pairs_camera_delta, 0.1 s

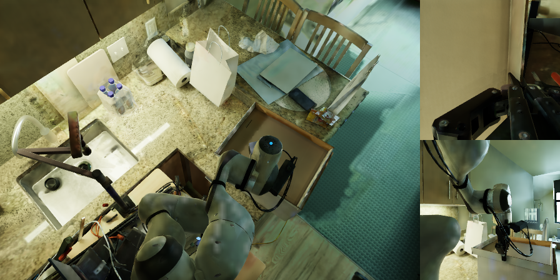R 186 166 1121, 2 45 89, -59 73 -36, 3. Camera 1489, 1 -46 -89

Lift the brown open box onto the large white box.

position x=-2 y=-5 z=+1 rotation rx=+1.3 ry=+0.0 rz=-0.2 grip=-3
